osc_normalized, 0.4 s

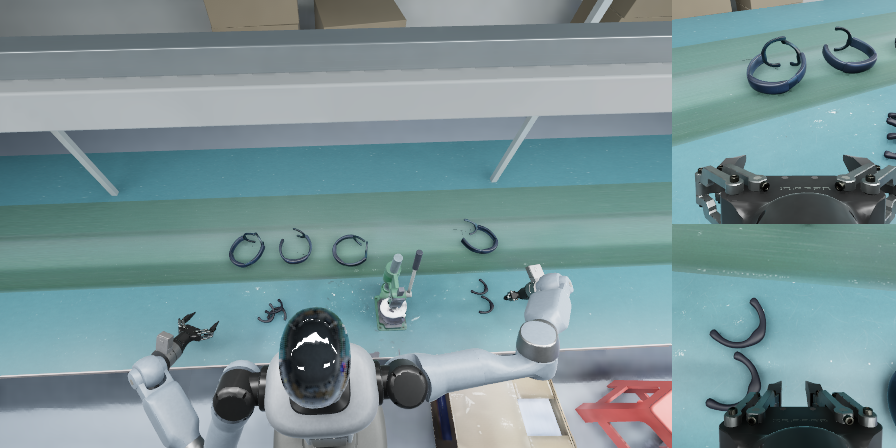R 343 -783 63, 22 2 -98, 10 -100 1, 25. L 302 461 111, 75 -29 -59, -37 -93 -2, 103. Camera -99 -34 1360, 55 -2 -84, -4 -100 0

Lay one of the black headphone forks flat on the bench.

[0.175, 0.131, -0.050, -0.005, 0.005, -0.229, 0.50, 0.000, 0.000, 0.000, 0.000, 0.000, 0.000, -1.00]
